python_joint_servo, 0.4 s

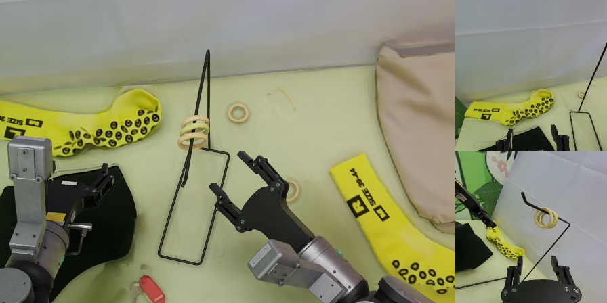R joints 0 41 -42 -118 2 6 -11, 424 -5 208, 80 60 -6, 56 -69 45, 52. L joints 8 18 2 -126 -23 60 7, 464 218 164, 80 -12 -59, -16 -99 -1, 70. Camera 172 21 983, 35 -3 -94, -8 -100 0
right.servo_j([-0.004, 0.717, -0.730, -2.058, 0.037, 0.108, -0.184])
right.gripper.move(0.052)
left.servo_j([0.143, 0.320, 0.042, -2.201, -0.409, 1.053, 0.118])
left.gripper.move(0.070)

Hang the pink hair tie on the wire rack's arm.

right.servo_j([0.027, 0.829, -0.671, -2.034, 0.211, 0.164, 0.018])
